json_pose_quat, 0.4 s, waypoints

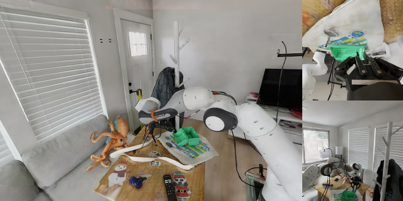R 552 -173 54, -64 -36 -68, 55 -83 -7, 24. Camera 251 590 619, 50 -78 -36, -85 -52 -6
{"arm": {"position": [0.552, -0.173, 0.054], "rotation": [0.083, 0.873, 0.279, -0.390], "gripper": 0.024}}

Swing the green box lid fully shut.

{"arm": {"position": [0.550, -0.185, 0.040], "rotation": [0.094, 0.868, 0.274, -0.404]}}
